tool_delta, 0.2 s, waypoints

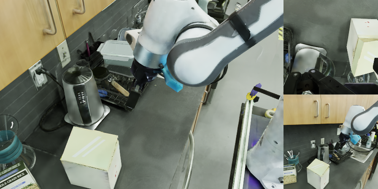R -28 504 506, -28 96 8, -24 1 -97, 89. Camera 801, 0 69 72, 100 0 0

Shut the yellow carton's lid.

R501502498499501499499
